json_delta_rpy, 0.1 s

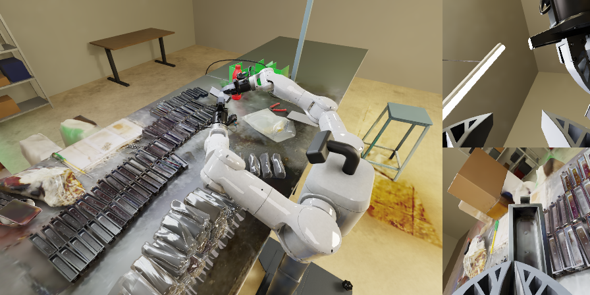R 645 -329 292, 80 53 -27, 14 -61 -78, 3. L 567 -211 342, 44 -76 48, 28 -40 -88, 50. Camera 30 562 819, 44 -62 -65, -82 -57 0

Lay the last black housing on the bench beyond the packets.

{"right": {"position": {"x": -13.9, "y": 12.4, "z": 21.6}, "rotation": {"roll": 2.7, "pitch": -1.1, "yaw": 2.1}, "grip": 0.00}, "left": {"grip": 0.56}}
